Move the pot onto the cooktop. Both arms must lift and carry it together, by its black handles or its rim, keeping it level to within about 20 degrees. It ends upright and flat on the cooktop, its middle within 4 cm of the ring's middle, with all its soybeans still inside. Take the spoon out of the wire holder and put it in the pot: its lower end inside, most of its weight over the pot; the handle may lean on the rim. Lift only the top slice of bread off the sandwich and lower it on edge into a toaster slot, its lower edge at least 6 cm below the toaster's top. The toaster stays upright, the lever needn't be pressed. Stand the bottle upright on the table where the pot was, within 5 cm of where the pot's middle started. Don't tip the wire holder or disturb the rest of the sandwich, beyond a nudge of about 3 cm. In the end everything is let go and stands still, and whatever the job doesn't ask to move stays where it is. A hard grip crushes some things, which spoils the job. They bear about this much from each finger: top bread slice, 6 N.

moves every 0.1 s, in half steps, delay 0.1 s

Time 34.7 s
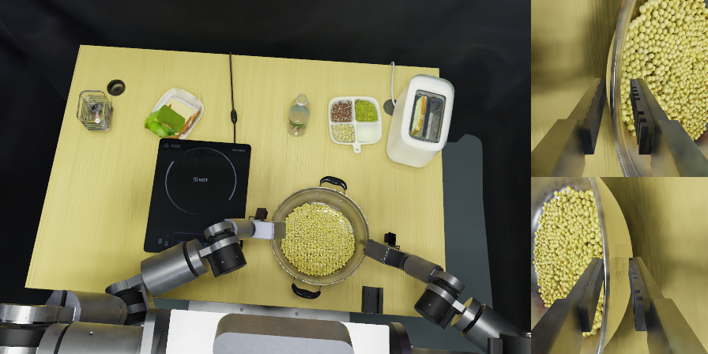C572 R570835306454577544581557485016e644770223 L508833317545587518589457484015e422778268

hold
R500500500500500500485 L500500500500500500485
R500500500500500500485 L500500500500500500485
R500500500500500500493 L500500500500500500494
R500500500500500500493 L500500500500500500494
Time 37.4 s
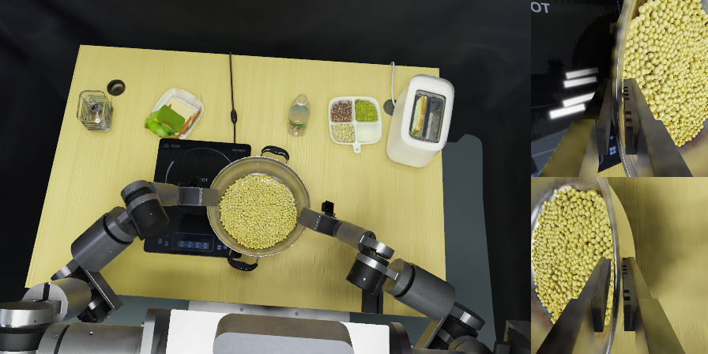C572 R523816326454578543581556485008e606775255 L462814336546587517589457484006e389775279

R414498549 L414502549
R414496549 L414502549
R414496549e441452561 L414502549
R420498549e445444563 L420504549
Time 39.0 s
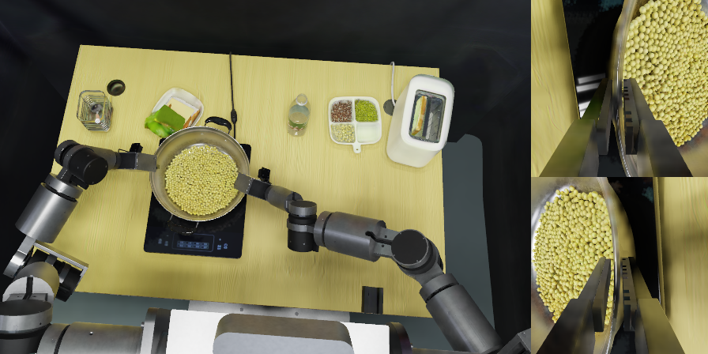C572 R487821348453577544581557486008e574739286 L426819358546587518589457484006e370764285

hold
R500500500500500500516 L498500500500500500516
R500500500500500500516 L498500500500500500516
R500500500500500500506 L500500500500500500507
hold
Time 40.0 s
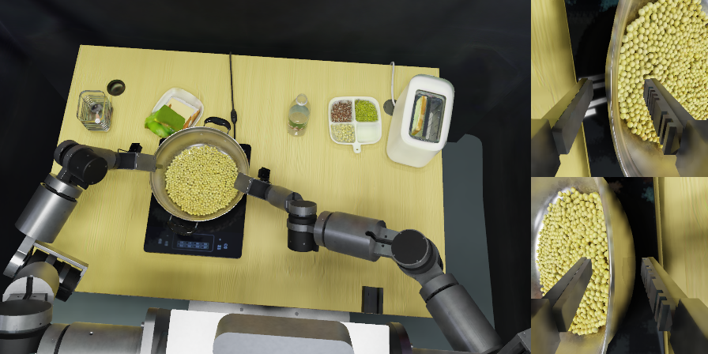C572 R487821348453577544581557486034e574739286 L425820359546587518589457483034e370764285

hold
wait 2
R507488493 L492486497
R515476487 L486472495
R528466494506498498507 L472462502500494504500
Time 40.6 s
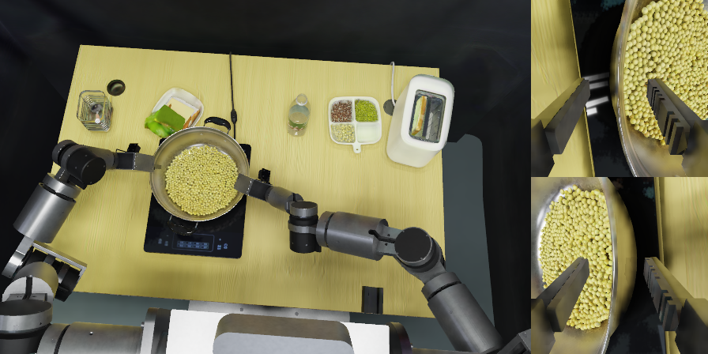C572 R488820346453577543580558485036e577739288 L424818358545587518589458484036e369764285

R536460499508498495507e557512513 L463458509501488508500
R548460520517494489506e553516508 L448464528503478516500
R555464535523492484500 L438470545504468524500
R562464551528490480500 L429472560504462528500
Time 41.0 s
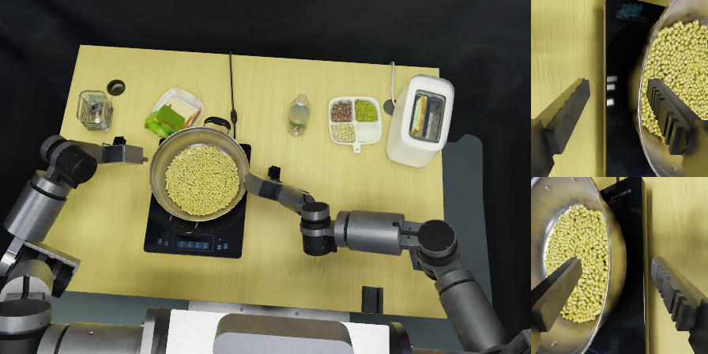C572 R496812348456575549584554493046e588740291 L414811362534591524594466496036e367761287

R565464563532490477500e543508504 L425476567507458530500
R568464565534488477507e544520496 L425476567507456532500
R567466561532490479507 L425476567507456532500
R567464563534488479505 L431476562505462530500
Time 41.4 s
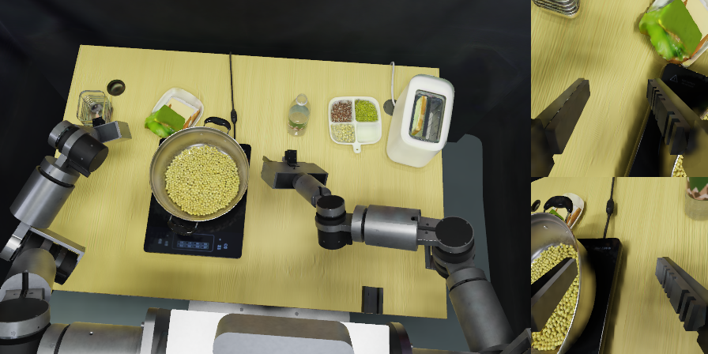C572 R511803362463567564592537513053e598740292 L396805377500594535595489530037e371756296

R566464565534488477500 L439478557504466526500
R568464565534488477505e541522490 L457482542504474518500
R565462563534488477500e543532482 L474488526503484512500
R561472555529492482500 L489494511502494506500
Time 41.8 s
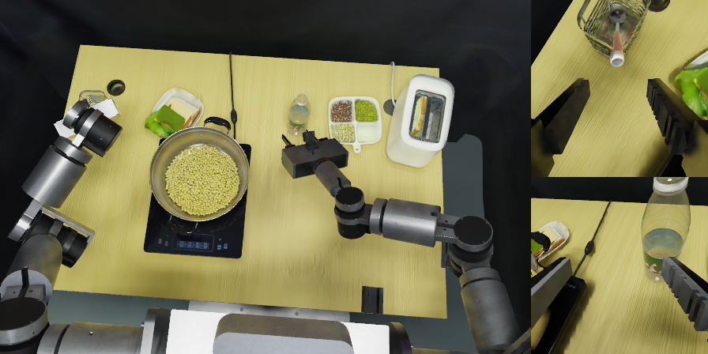C572 R523796374467556575594518528060e606741293 L387802386481592535588501547037e377751303

R555472552527492482500 L498498502
R539480537519494486500
R524486522513496491500e513522487
R511494509506498496500e505522486
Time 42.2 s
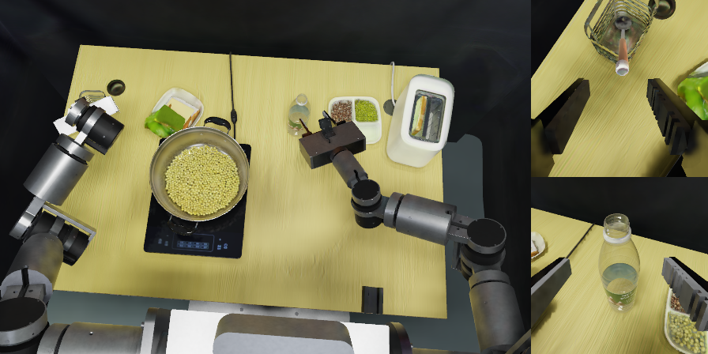C572 R534790385469546583594500535060e612743291 L386801386479591535587502548037e377750303

hold
hold
hold
R491502513 L497514508
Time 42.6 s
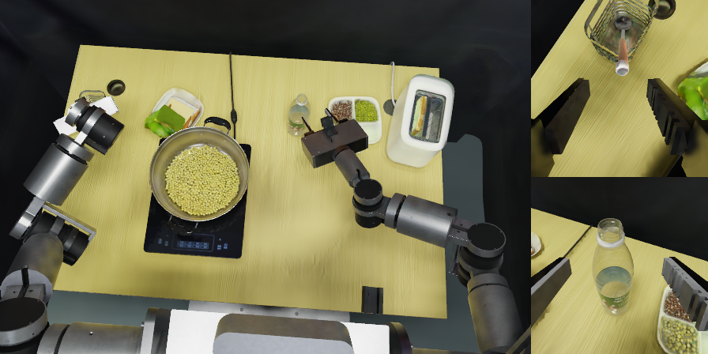C572 R535791384469546583594500535060e611744290 L386801386479591535587502548037e378750304

R482504526500498500500 L493528517
R475508534500496500493 L492538521500498500495
R473510542502498500493e445508495 L492544525500498498495
R475512540502498502493e441512491 L494542521500500498494
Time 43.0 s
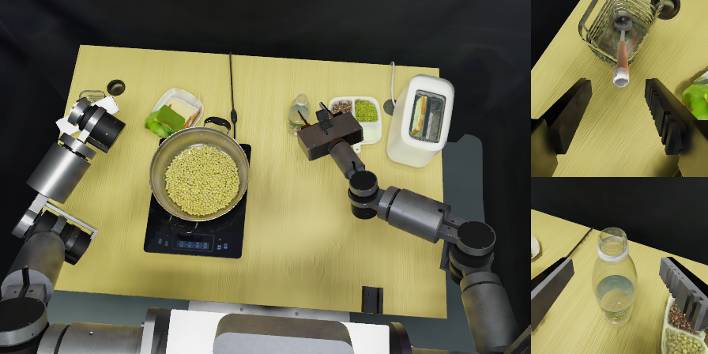C572 R531792392468545583593499536055e604744290 L384809391478591535587502549033e379750304

R477516532500498502494 L493536517500500500495
R483516532500500500494 L493534515
R482516530 L493530515
R488512519 L495522510
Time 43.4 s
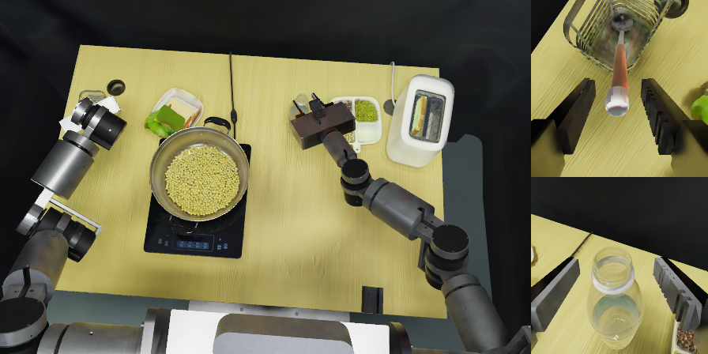C572 R528795400468545583593500536048e592745289 L382817394479591535587501550029e381749306

R489506511 L499514506
R495504506500498500483 L500506502500502500483
R494500501500498500483 L500502500500502500483
R500500500500500500494 L500500500500500500494
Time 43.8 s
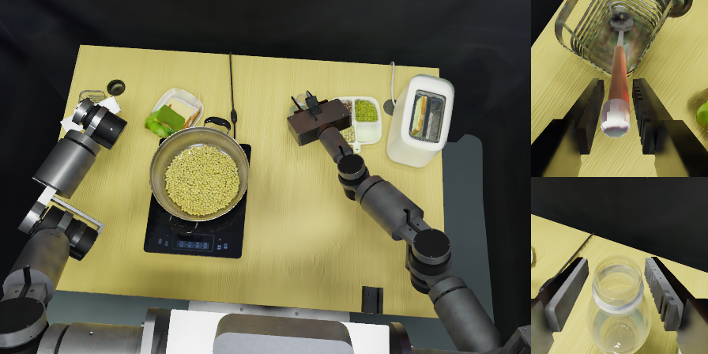C572 R526796401467545583593500537035e585745287 L382819394479591535587502549016e382749306

hold
hold
hold
R500500500500500500489 L500500500500500500487
R500500500500500500489 L500502500500500500487
